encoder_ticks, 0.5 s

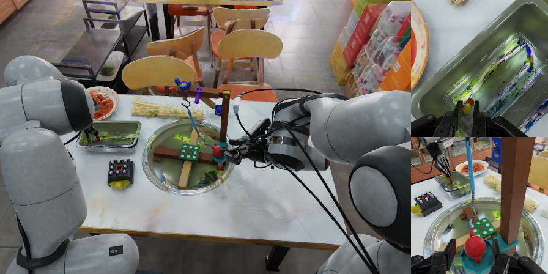R joints 52 -5 -35 -152 113 141 -141, 464 -32 183, 43 75 -50, 84 -54 -9, 53. L joints 16 31 11 -110 -32 141 93, 590 537 66, 19 -18 -97, -68 -73 0, 20. Camera -120 -2 952, 63 5 -78, 8 -100 0
2635,1996,1647,323,3328,3656,448,53,2236,2396,2172,796,1689,3657,3111,20

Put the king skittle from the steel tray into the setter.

2635,1996,1646,323,3328,3656,448,54,2230,2374,2181,794,1702,3639,3098,0
